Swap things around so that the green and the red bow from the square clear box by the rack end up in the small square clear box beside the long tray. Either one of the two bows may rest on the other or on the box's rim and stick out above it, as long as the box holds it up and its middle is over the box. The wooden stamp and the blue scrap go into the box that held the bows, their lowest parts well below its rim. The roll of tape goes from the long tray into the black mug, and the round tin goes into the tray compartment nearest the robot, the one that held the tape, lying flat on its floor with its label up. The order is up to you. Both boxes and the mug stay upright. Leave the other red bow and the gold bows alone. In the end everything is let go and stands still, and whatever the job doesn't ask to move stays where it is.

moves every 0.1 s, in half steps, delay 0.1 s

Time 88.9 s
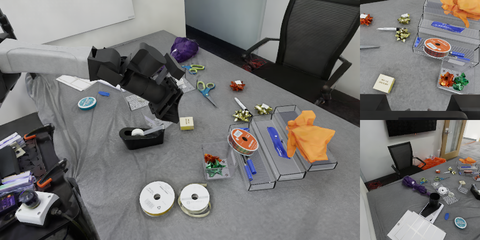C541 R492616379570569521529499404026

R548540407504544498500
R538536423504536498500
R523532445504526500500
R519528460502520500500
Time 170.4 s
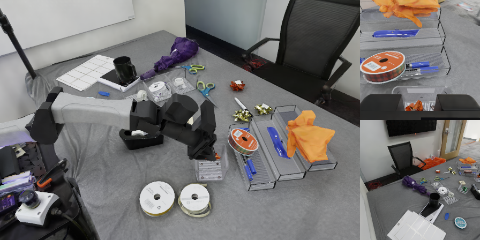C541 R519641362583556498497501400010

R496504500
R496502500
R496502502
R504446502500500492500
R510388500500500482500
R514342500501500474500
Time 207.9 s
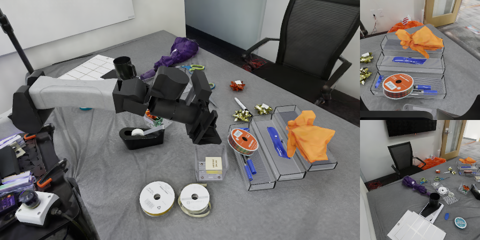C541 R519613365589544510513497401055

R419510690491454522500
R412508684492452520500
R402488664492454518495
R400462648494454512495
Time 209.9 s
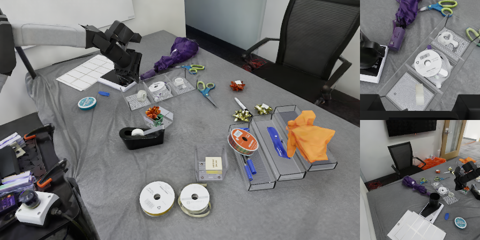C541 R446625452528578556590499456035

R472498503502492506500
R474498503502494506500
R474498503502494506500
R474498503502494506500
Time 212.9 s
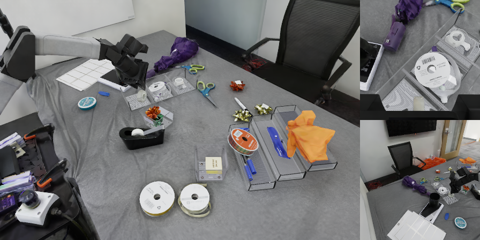C541 R450639459525577559592500462035

R504542510500498504500
R502540508
R504534508
R504530506
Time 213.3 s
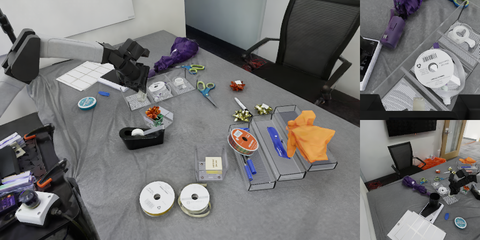C541 R450643459524578558592500462035

R502530506
R500530506
R500530506498498506500
R498530504498498506500
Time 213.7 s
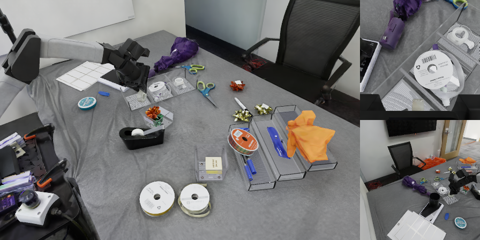C541 R451643459524577559593500462035

R498526502
R494514500
R498500500
R500494500
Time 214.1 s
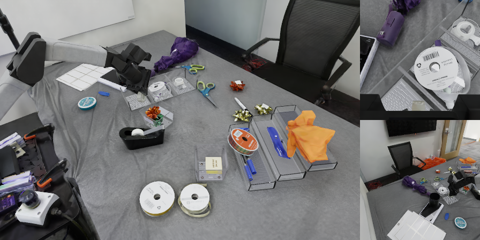C541 R451647460522578559593502462035

R500496498
R496500498
R494504496
R496504496
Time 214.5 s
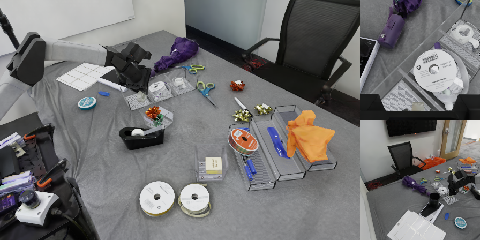C541 R451646460522577559593501463035

R498502498
hold
hold
hold
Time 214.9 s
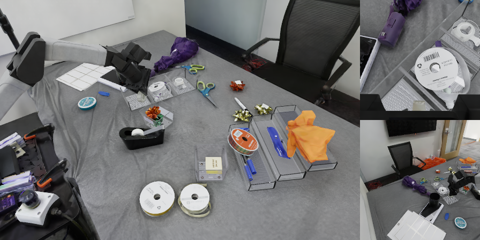C541 R451646460522578559593502463035

hold
R502500500500500500473
R502500500500500500473
R502500500500500500487
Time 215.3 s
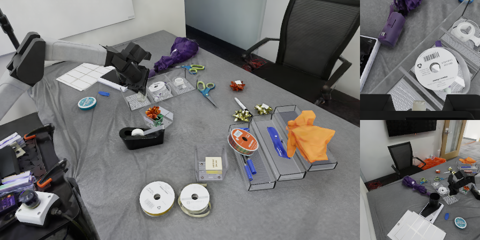C541 R451646460522578559593502463019

R498502500500500500493
R498502500500500500493
R500500500500500500493
R504476502502500498490
R506450504504500494490
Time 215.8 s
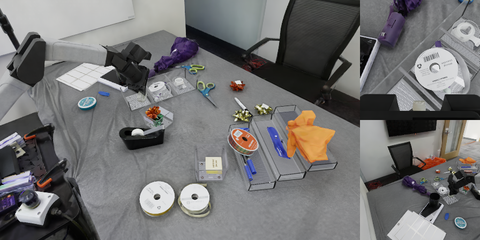C541 R451646460522578559593502463016

R508396506508500490490
R512346508510500486490
R508310516514502482490
R501286524519502476490
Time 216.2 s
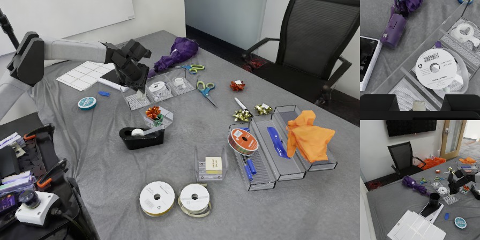C541 R451642460521579558593503463016

R463302547516508480490
R424332574512512486490
R388362593510518494490
R370382597508520500490
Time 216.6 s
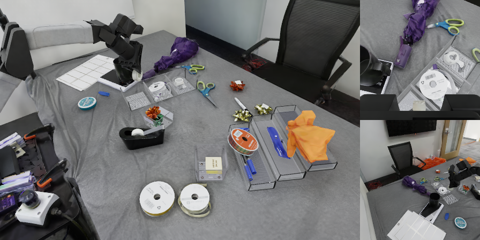C541 R449622465527574562592498462016

R376394579508526502490
R397392558508530500490
R423400536510532498490
R447406523510532496490
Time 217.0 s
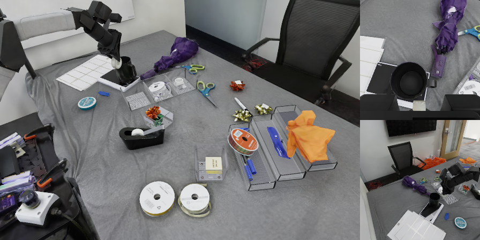C541 R424617484525575561592501461016

R470422509508528494490
R482436504508522494490
R496440498508518494490
R502442494508514494490
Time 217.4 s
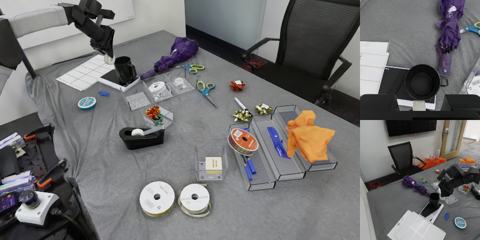C541 R417614488530576557588501452016

R504440494508510494490
R502440496508508494490
R502440498510508492490
R504444498510508492490
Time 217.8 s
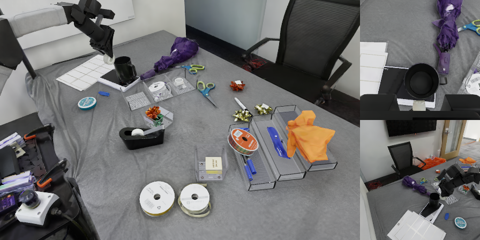C541 R417613488531577556587501450016

R502448498508506494490
R500454500508504494490
R498468500506502496490
R498484502
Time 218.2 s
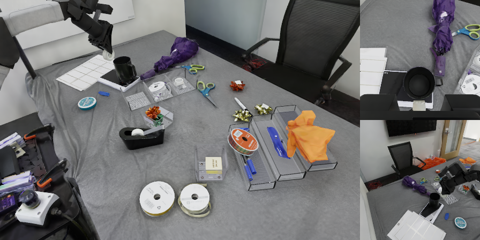C541 R417608487535574558585501448016

hold
R500512502
R502514500
R502514500
R502514500
R502514500
R502514500
R502512500
R502514500
R502512502
R502512502
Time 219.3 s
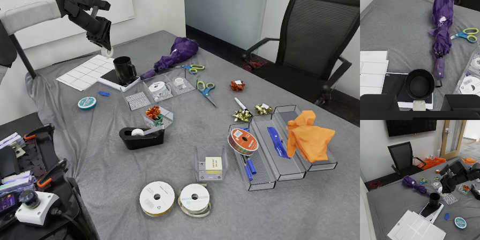C541 R417605487535573558585501447016

R502508502
R502508502
R506508510502498500490
R512510518504498498490
R525512541510498494490
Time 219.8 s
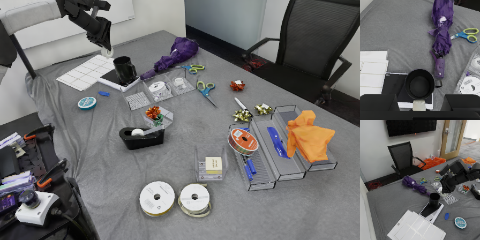C541 R417605488536573559585501447016

R537514563516500490490
R548522581520500488490
R552524587524498487490
R542538567516500490490
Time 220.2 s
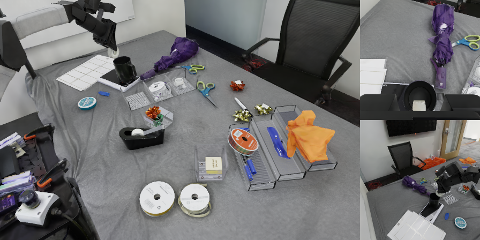C541 R422610496538568563585501448016

R527554545508498496490
R513562524500498500490
R508566514496498504490
R504558510494498504490
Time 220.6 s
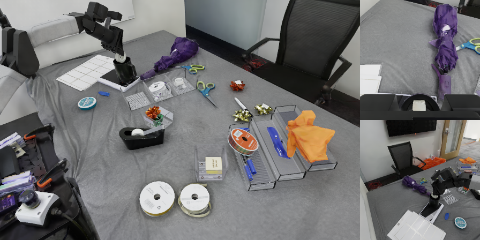C541 R426618502539566564585501448016

R502556508494498504490
R500542504
R498532502496498502490
R500520502
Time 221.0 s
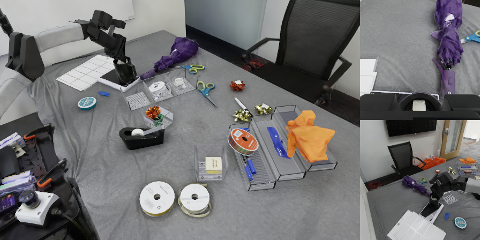C541 R426627502538569562585501448016

R500518502
R500518502498498502514
R498518502498498502509
R498516502498498502507
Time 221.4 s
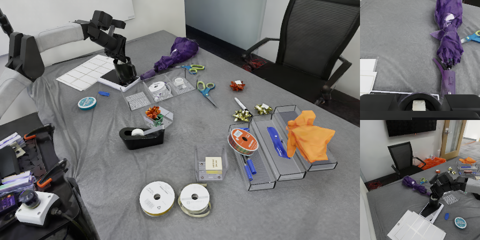C541 R426628502538569562585501448024

R500516502498498502495
R500514502
R500508502
R498498498
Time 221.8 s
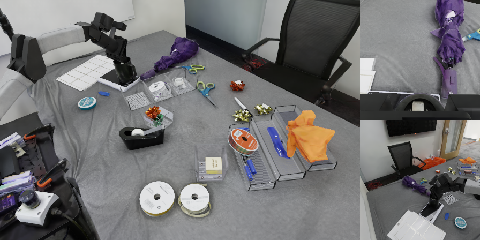C541 R426630503537569562585501447025

R498492498
R498492496
R496492496
R498494498
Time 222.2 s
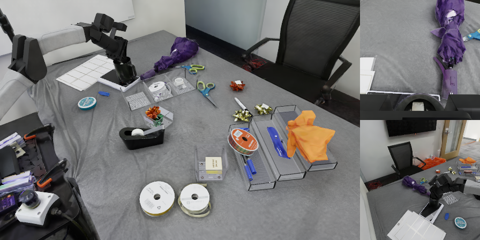C541 R426631503537569562585501448025

R498494498
R498494498
hold
hold
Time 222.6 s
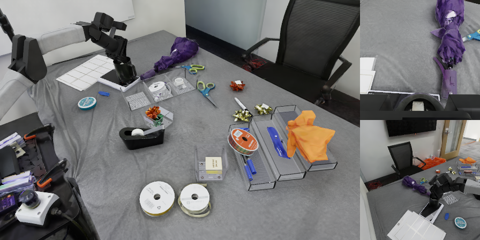C541 R426630503537569562585501448025

hold
R500446500508500494500
R502390504516500490500
R500318500526500483500
R498246500539500475500
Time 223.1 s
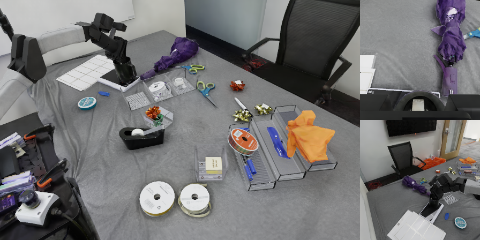C541 R426629502537570561585501448025

R480254482535500479507
R463302463524500487507
R447398447506498496511
R441482441492498504506
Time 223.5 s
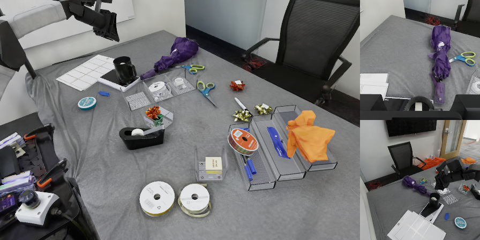C541 R423597498542558570586500448033

R432540434482496512511
R426554430480496512506
R424540422484496510511
R424518420490496506506
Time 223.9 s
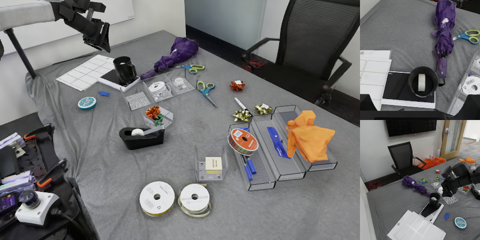C541 R412608484535572560586501450047

R426504416494496502511
R428504416498496502507
R430518414496496502519
R430534412492496504514
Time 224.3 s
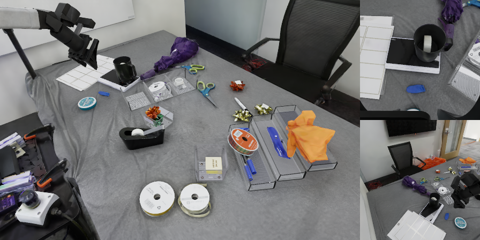C541 R399616466528582551587501451063

R436540420492496504507
R442542427492498504500
R455534443496498502500
R465526455498498500500
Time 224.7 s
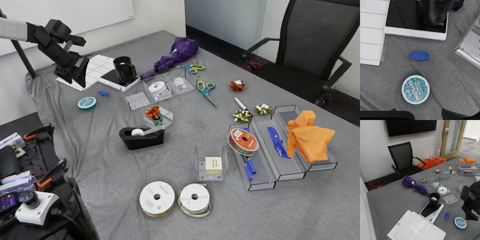C541 R387626449521589541588501453074

R479526473500500500500
R484528486498500500500
R494516500
R498504510506500496500
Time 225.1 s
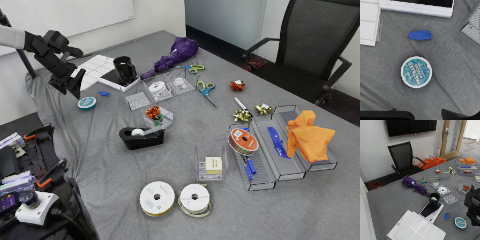C541 R382632442518592535588501453074

R502502512506500496500
R500502510506500496500
R500502508506500496500
R500502508506500496500
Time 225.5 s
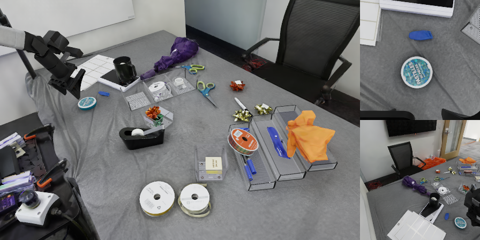C541 R382633442518592535588501453074

R500500508
R502496508
R504494506
R502494502
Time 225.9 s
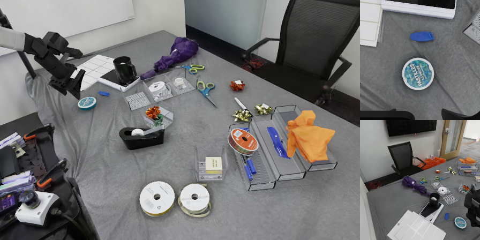C541 R382634443518591537589501454074

R500496498
R500496498
R500496498
R500494500
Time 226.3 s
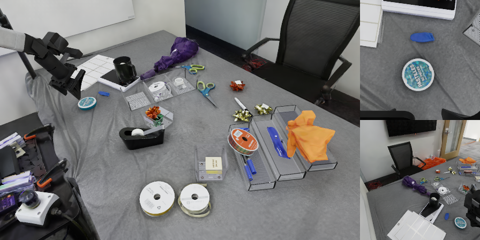C541 R382634443519591537589501454074

R500494500
hold
hold
hold
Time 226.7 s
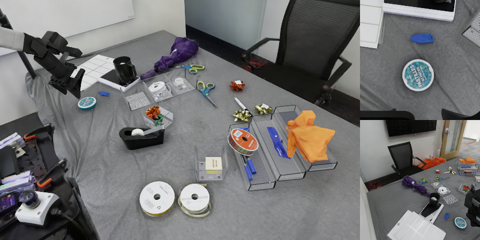C541 R382633444519590538589501454074

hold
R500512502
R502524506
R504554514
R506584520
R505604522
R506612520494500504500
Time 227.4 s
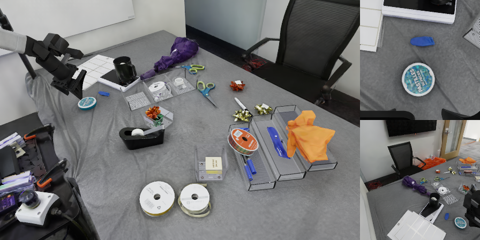C541 R383637446520590540589501454074

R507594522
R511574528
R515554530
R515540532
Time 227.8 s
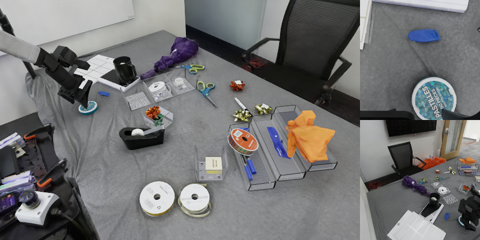C541 R384649447519591537589501454074

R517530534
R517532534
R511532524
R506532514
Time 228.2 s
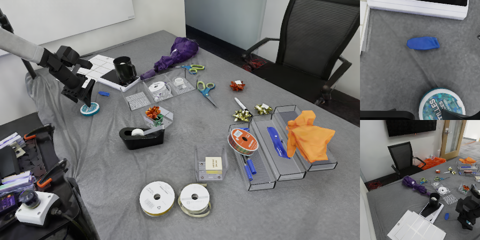C541 R386649451520590538588500453073

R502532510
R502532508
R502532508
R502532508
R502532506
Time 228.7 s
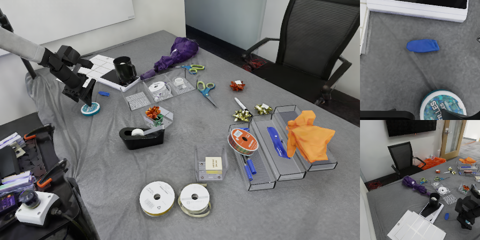C541 R386650452521590539588500453073

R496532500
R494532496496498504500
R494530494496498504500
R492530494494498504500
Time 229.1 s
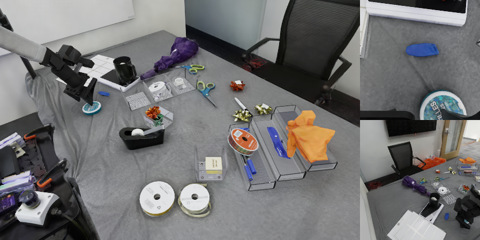C541 R387650453521589539588499453073

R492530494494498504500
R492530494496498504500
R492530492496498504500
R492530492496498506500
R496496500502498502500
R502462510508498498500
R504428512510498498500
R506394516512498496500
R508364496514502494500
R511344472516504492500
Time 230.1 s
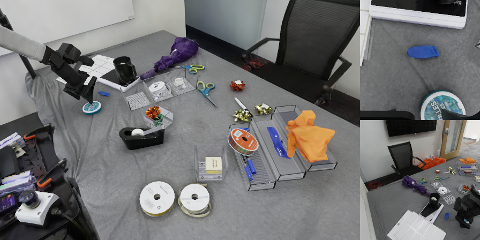C541 R387646455521589540588500453073

R506376434508508496500
R502424404500512500500
R497480388488512506500
R485514384480512512500
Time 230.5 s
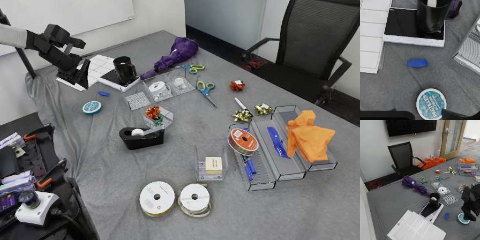C541 R390628451527583548587501450073

R480530406478508513500
R480532427480504512500
R485514450486502508500
R489502464490502506500
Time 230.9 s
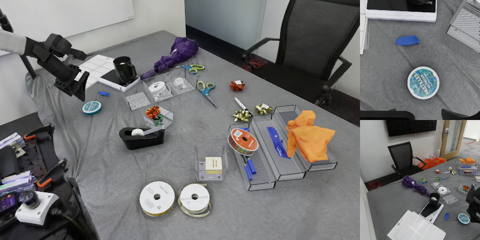C541 R388634440524589539584501447073

R493498470492502504500
R493498470494502504500
R493498472494502504500
R493498472494500504500
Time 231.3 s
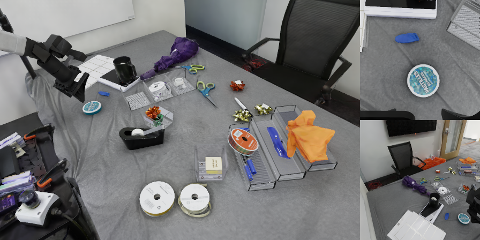C541 R388634439523589538584501446073

R493496474494500502500
R494494482
R498490492
R502488500
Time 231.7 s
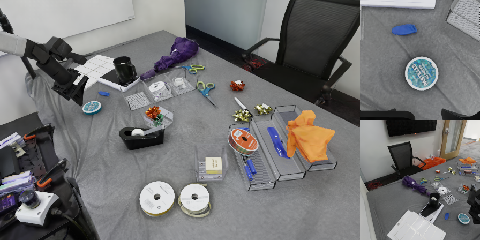C541 R387635436521591534584501446073

R504490502
R504496502
hold
hold
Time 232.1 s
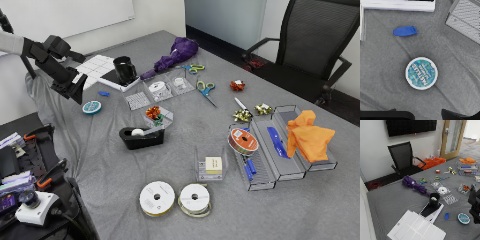C541 R387634436522591535584500446073

hold
R506512504
R508522508
R514552514
R522580521
R523596525
R523598525
